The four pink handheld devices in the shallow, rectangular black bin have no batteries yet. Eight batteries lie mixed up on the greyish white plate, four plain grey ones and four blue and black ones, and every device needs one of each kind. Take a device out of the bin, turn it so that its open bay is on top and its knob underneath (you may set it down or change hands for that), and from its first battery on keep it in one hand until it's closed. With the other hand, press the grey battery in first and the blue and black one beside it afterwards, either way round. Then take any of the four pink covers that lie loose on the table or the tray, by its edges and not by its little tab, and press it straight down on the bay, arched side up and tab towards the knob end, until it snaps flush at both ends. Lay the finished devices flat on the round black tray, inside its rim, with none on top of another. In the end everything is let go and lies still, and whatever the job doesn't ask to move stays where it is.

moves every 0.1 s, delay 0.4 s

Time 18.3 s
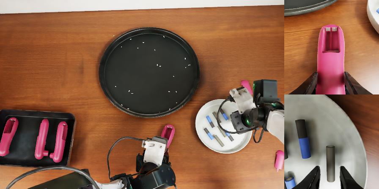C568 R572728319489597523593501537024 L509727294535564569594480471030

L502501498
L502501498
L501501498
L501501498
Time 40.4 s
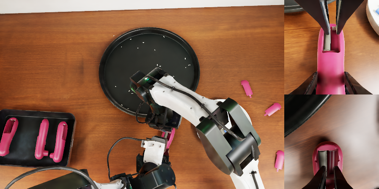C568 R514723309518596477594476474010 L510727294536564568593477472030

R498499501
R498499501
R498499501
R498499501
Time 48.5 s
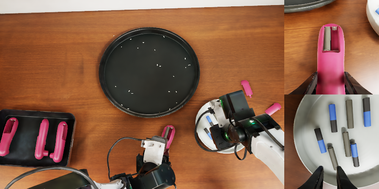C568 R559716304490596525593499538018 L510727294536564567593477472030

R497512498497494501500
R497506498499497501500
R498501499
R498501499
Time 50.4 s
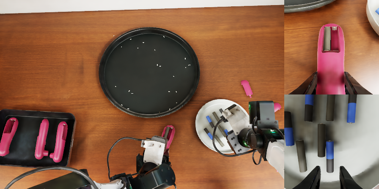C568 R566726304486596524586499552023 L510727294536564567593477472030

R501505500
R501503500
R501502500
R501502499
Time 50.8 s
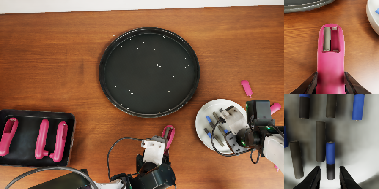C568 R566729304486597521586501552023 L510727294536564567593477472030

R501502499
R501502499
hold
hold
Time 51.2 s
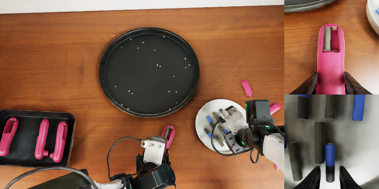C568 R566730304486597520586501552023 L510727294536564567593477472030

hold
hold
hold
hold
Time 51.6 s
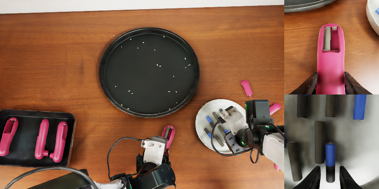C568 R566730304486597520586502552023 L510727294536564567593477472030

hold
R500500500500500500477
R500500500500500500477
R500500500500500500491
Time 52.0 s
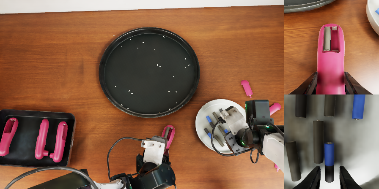C568 R566730304487597520586501551023 L510727294536564567593477472030

R500500500500500500491
R500500500500500500491
R496476509503507503491
R491452517506513507491
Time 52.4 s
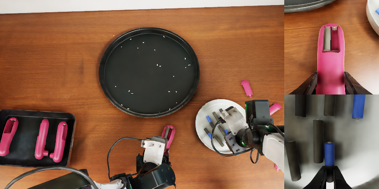C568 R566730304487597520586501551009 L510727294536564567593477472030

R478445518503525513491 L499500501505506509490
R464446522501534518491 L499500501509513517490
R449465509491542522491 L499499502514520524490
R441478502484547524491 L497499503517523529490
R435481503481550525491 L494500504518522530490
R433482503479552525491 L491500505518519528490
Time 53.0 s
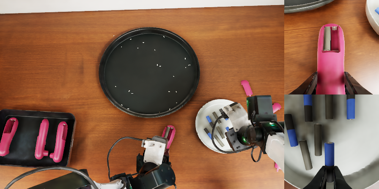C568 R562720305484597520593508537009 L510727294537565567592481467030

R435485501478550522491 L489500507515512523490
R438488498477547520491 L487500507513506518490
R446492498480540517491 L488499508510502512490
R453494499482534514491 L489499507508499508490
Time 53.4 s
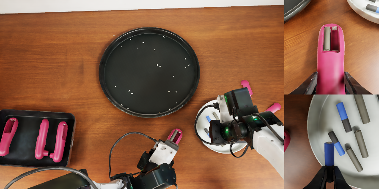C568 R544716303472595512596529494009 L513727292541566563581505442030

R463495502485526511491 L489500507506497507490
R471497505488520509491 L488501507505496506490
R479499507492513506491 L489500507505496505490
R484500507495508504491 L490500507505495504490
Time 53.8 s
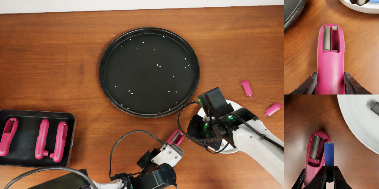C568 R528717300462592505580536453009 L512727292539566564575518436030

R487497507497504503491 L490500506504496503490
R489493507499502503491 L490501506504495503490
R489490507501501504491 L490501505503495503490
R489489507502501504491 L492501504503496502490
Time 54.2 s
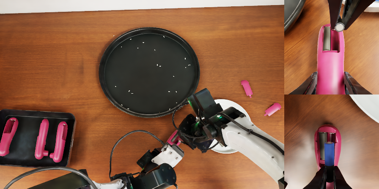C568 R523721300459591501570532437009 L512727292539566564574520435030

R490489507502501503491 L494500503502497501490
R490489506501501503491 L496500502
R492491505501501503491 L497500501
R495494503 L498501500
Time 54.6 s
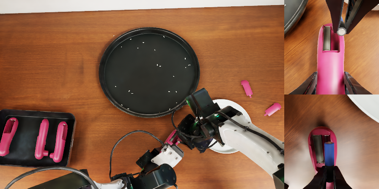C568 R523722300459591500569531435009 L511727293536565566574523437031

R498497500
R499497501
R499498501
hold
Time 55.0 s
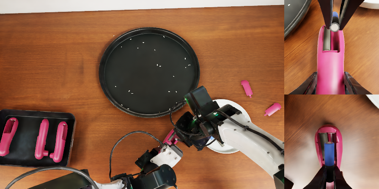C568 R521720301457590501568533435009 L510727293535565568575524438031

hold
hold
R500504499499498499491
R500508497498497499491
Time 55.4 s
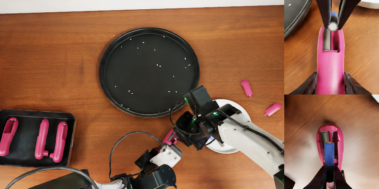C568 R520719302456590501568534435009 L510727294535565568575524438031

R499511498498497499491
R499515497497498499491
R499514499498498499491
R499513499
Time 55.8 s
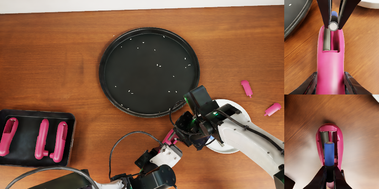C568 R520719302456590501568534435009 L510727294535564568575524438030

R500511500
R501510500
R502508499
R502507499
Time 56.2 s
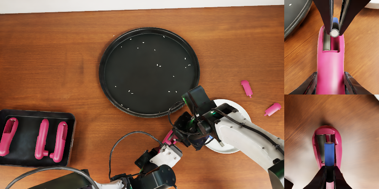C568 R520722302457590499568532434009 L510727294535564568575524438030

R502506499
R502506499
R502506499
R502506499
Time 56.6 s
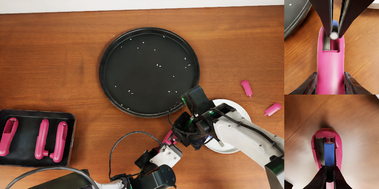C568 R520723302457590499568532434009 L510727294535564568575524439030

R502504499
R502503498
R502502498
R502502498
R502502498
R501502498
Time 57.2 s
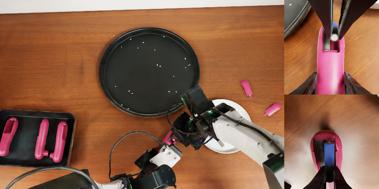C568 R520724302457590498569532435009 L510727294535564568575524439030

R501502498
R501502498
R502502498
R501502498
R501501498
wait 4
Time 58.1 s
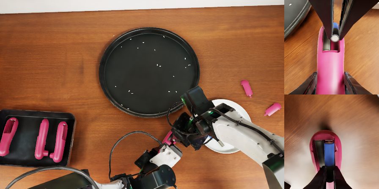C568 R520724302457590498570532436009 L510727294535564568575524439030

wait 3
R501502500500499499491
R502502500501498499491
R502502501
R502502500
R501502500
R501502500
R501502500
R501502500
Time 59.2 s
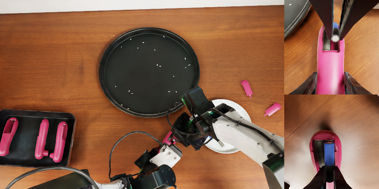C568 R520724302457590498570532437009 L510727294535564568575524439030

R501502500
R501502500
hold
R501501500500500499514
R501501500500500499508
R501500500500500499505
R499497503
R498496504
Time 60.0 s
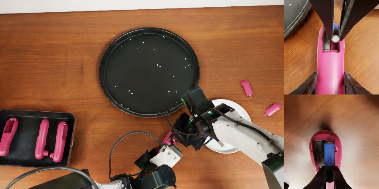C568 R520724302457590498571532437011 L510727294535564568575524438030

R497496504
R497496504
R498495511504500502493
R499494518507501503493
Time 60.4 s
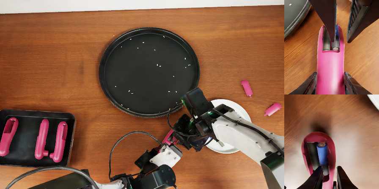C568 R521726301459591496571530437017 L510727294535564568575524438030

R498494518507500503500
R498495514505500503500
R497495511504500502500
R497495509504500502500
R497495508504500502500
R497496508503500502500
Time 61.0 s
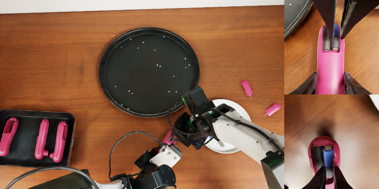C568 R520725303457590499571533438011 L510727294535564568575524439030

R498500507502500501500
R498504505500500500500
R499505504
R499505504
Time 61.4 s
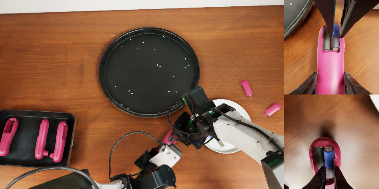C568 R520725303457590500571534438011 L510727294535564568576524439030

R499504504
R499504504
R499504504
R499504503
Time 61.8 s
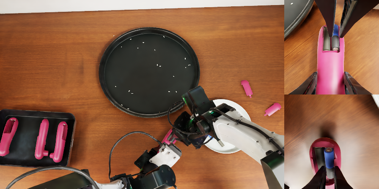C568 R520725303457590500571534438011 L510727294534564568576523440030

R499504504
R499504504
R499504503
R499504504
R499498503501500500500
R499492504502500501500
R499494504
R499495504
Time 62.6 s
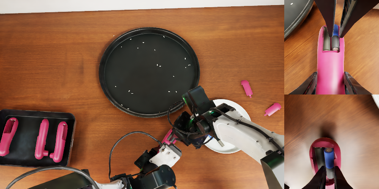C568 R520725303457590500571534438011 L509727294534564568576524439030

R497496507
R496497510504500501500
R496496510504500502500
R496495510505500502500
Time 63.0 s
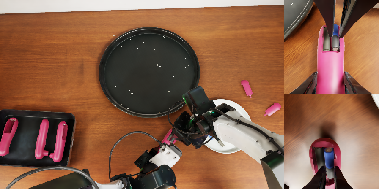C568 R520725303457590500571534438011 L509727294534564569575525439030

R496495510504500502500
R497495509504500502500
R497495508504500501500 L502500499
R497496508504500501500
R497500507502500501500 L502500499
R498504505500500500500 L502500499
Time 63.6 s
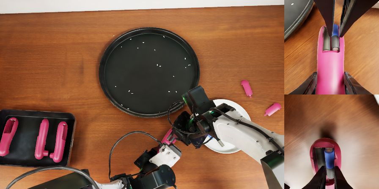C568 R520725304456590501570535438011 L509727294534564569576525440030

R498504505 L502500499
R498504505 L502500499
R498504505 L502500499
R498504505 L502500499
R498504505 L502500499
R498504505 L502500499
R498504505 L502500499
R498504505
R498504505 L502499499
R498504505
R498498505502500500500 L502499499
R498492505503500501500 L502499500
R498494505 L502499500
R498495505 L502499499
R497496507 L502500499
R496498508503500501500 L502499499
R496497509503500502500
R496496509504500502500
R496496508504500502500 L502499500
R496496508504500502500 L502499500
R496496508503500502500 L502499499
R496496508503500502500 L502499499
R496500507502500501500 L502499499
R497504505501500501500 L502499499
R497504505 L502499499
R497504505 L502499499
R497505505
R497505505 L502499500
R497505505 L502499500
R497505505 L502499499
R497505505 L502500499
R497505505 L502499499
R497504505
R497505504 L502499499
R497499504 L502499500
R498492504503500501500 L502499500
R497493505 L502499499
R497495505 L502500499
R497496507503500501500 L502499499
R496497509503500501500 L502499499
R496497509504500501500 L502499499
R495496509504500502500 L502499499
R496496509504500501500 L502499499
R496496508504500501500 L502499499
R496496508504500502500 L502500499
R496495508504500502500 L502499499
R496500507502500501500
R496504505501500500500 L502499499
R497504505 L502499500
R497504505 L502499500
R497504505 L502499499
R497504505 L502499499
R497504505 L502499499
R497504505 L502499499
R497504505 L502499499
R497504505 L502499500
R497504505
R497504505 L502499499
R502493502502500499500 L502499499
R508481500504500497500 L502499500
R507482500504500497500 L502499500
R504485502504500498500 L502499499
R501493502 L502499499
R501496500 L502499500
R498500501499500501500 L502499500
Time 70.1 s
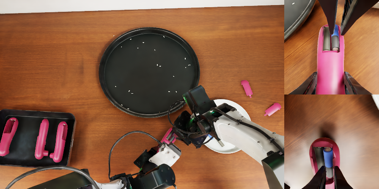C568 R521723304457590502571535439011 L509727294534564569576525440030

R494504502 L502499499
R493504503499500503500 L502499499
R494505502
R496501500498500501500 L502499500
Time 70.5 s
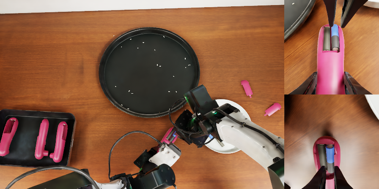C568 R521722305458591504571536440011 L509727294534564569576525440030

R497499499 L502499500
R497498499 L502499500
R497498499
R497498498 L502499499
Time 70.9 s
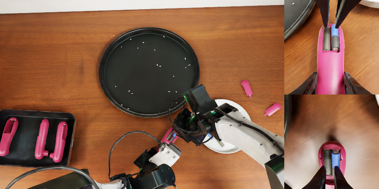C568 R520724306457590506571538440011 L509727294534564569576525440030

R497498499 L502499499
R497498498 L502499500
R498499498 L502499500
R499500497 L502499499
R499500498 L502499499
L502499500
L502499500
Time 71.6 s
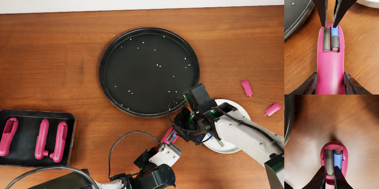C568 R520723307456590506570538440011 L509727294534564569576525440030

L502499500
L502499499
R498503499499500501500 L502500499
R496505498498500503500 L502499500
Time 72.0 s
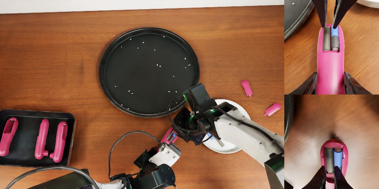C568 R520723306456590504570538440011 L509727294534564569576525440030

R496505498498501503500 L502499500
R496503499
R499502498 L502499499
R500502499 L502499499
L502499500
L502499500
R500506498499500500500 L502499500
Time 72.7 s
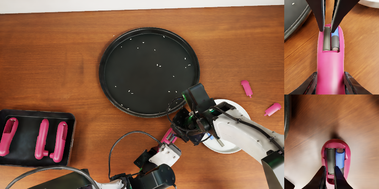C568 R518724306454589503569538439011 L509727294534564569576525440030

R499511497497500500500 L502500499
R500510496 L502499499
R500507497
R501506497 L502499500
R501506497 L502499500
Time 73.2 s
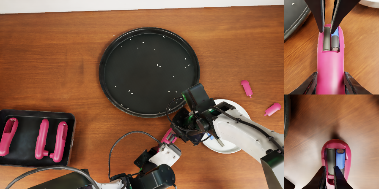C568 R518725306454589502569538439011 L509727294534564569576525440030

R501506497 L502499500
R501506497
R502505497
R502505498 L502499499
R502505498 L502499499
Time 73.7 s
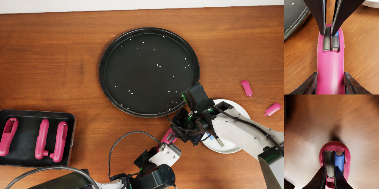C568 R518725306453588502569538438010 L509727294534564569576525440030

R502506498 L502499500
R503494499502500499500 L502499500
R505483500505500499500 L502499500
R505485500505500499500 L502499499
R503487502505500499500
R503492502504500499500 L502499500
R503494502504500499500 L502499500
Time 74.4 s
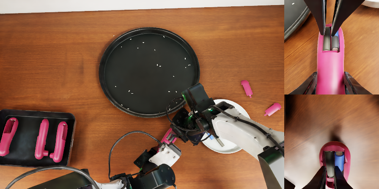C568 R518725306453588501569538438010 L509727294534564569576525440030

R502500501502500499500 L502499500
R501506499499500499500
R500506500500500500500
R500505502
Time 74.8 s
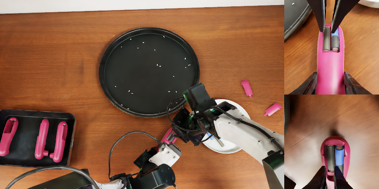C568 R518723306453588502569538438010 L509727294534564569576525440030

R501500501
R502498500
R502498500 L502499499
R501498500
R501503498500500499500 L502499500
R501508497498500499500 L502499500
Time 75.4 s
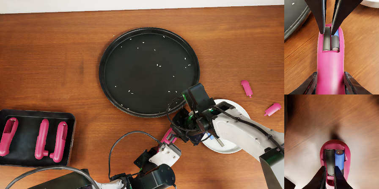C568 R518724306453588502569538438010 L509727294534564569576525440030

R501508498 L502499500
R501506498
R501505498
R501505498
R501505498
R501505498 L502499499
R501505498
R501505498 L502499500
R501505498 L502499500
R501505498 L502499500
R503494499502500499500
R505483500505500499500
R504484500505500499500
R503487502505500500500
R502492502504500500500
R502494502504500499500
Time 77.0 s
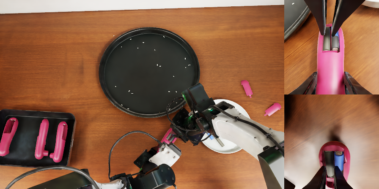C568 R518725306453588501569537438010 L509727294534564569576525440030

R502501500502500499500
R502507499500500499500 L502499499
R501506499
R502506498 L502499500
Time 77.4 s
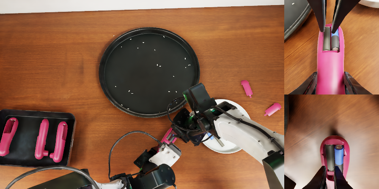C568 R518723306453588502568538438010 L509727294534564569576525440030

R503502499 L502499500
R502500499 L502499500
R502499499
R502500499
R502504498500500499500
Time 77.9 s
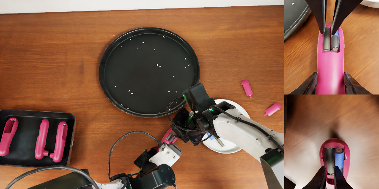C568 R518724306453588502569538438010 L509727294534564569576525440030

R502509497498500498500
R502509496
R502507497
R502505497
R502505497
R502505497
R502505497
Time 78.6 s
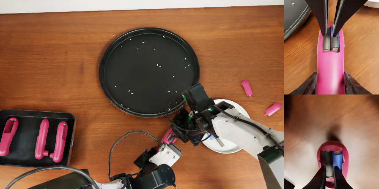C568 R518725306453588501569537437010 L509727294534564569576525440030

R502504497
R502503497 L502499499
R502503497
R502503497 L502499500
R502503497 L502499500
R502503497 L502499500
R502503497
R501503496
R501503497
R501503497
R501502497
R501502497 L502499499
R501502497
R501502497 L502499500
R501502497 L502499500
R502502497
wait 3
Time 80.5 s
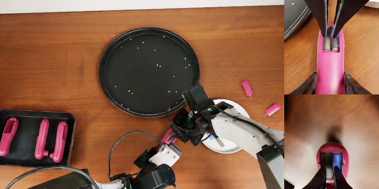C568 R518726306453588501569537438010 L509727294534564569576525440030

R504505495498500498500
R507512490495500496500
R510518484493500494500
R513524479490500493500
R516530474488500491500
R519535470486500489500
R518533471487500489500
R517531472488500490500
R517531472488500490500
R518530472488500490500
R518530472487500490500
R517531472487500490500
R517530472488500490500
R517530472488500490500
R508507490495500496500
R499483508503500503500
R504479504501501501500
R510473500
R508477499500500500500
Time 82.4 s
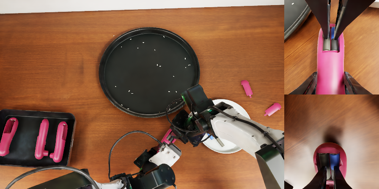C568 R518727305454589500569536437009 L509727294534564569576525440030

R504484502 L498499502
R498487510505499503500 L498499502500497500490
R497487513506499504500 L498499502501497499490
R497486514507499504500 L499499503501497499490
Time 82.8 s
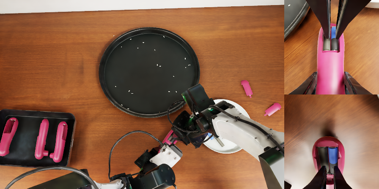C568 R521724301457590493570529435009 L510727294536565567574525437031

R497486514507500504500 L498499502501497500490
R524483509512493497500 L497500502500497500490
R551479504517486491500 L498499503501497499490
R574475498519482486500 L498499503
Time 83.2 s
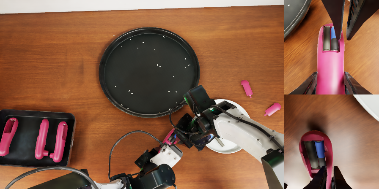C568 R522725300458590492570527434009 L510727294536565567574525437031

R581474497519480484500 L498499502
R585479494517479482506 L498500502
R587483491515478482506 L498499502
R587488488513478481508 L498499502
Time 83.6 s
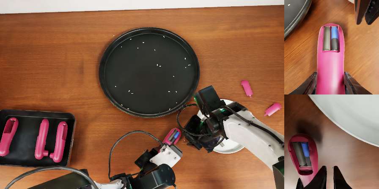C568 R535721297465593495576526440009 L510727294536565567574524438031

R587490487511477481506 L499499502
R584493488510480481508 L498499502
R583495489509482482506 L498499502
R572500490506486484508 L498499502
